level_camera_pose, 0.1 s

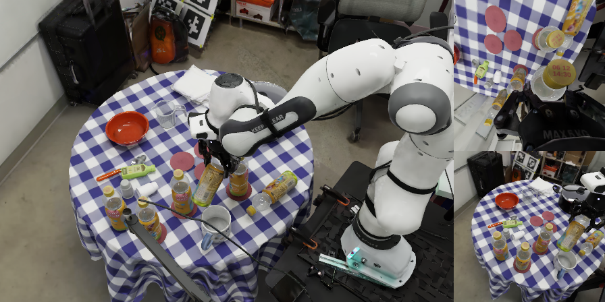R -31 1047 737, -9 99 -8, 80 3 -60, 61. Camera 1276, 0 79 61, 100 0 0
R492762434491599492580503440061

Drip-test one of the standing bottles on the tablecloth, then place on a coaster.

R494761449511598513577500437020
